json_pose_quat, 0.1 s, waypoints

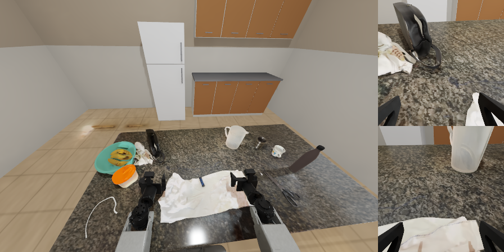R 449 -259 119, 93 -1 -37, -1 -100 1, 90. L 447 234 124, 93 -2 -36, -3 -100 0, 89. Base. Camera 154 59 743, 77 -3 -64, -3 -100 1
{"right": {"position": [0.449, -0.259, 0.119], "rotation": [0.006, 0.828, 0.000, 0.561], "gripper": 0.090}, "left": {"position": [0.447, 0.234, 0.124], "rotation": [0.006, 0.823, -0.012, 0.567], "gripper": 0.089}, "base": [0.000, 0.000, 0.000]}

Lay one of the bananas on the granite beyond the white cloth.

{"right": {"gripper": 0.089}, "base": [0.010, 0.002, -0.003]}
